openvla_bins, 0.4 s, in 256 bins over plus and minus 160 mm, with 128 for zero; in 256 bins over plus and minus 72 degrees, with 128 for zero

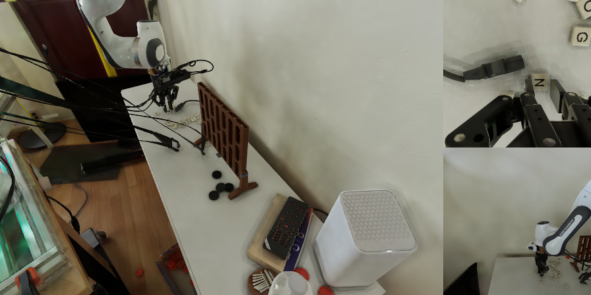R -237 -174 984, 3 73 68, -72 49 -49, 26. Camera 568, -3 -72 -69

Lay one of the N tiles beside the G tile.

128 129 128 128 128 128 76
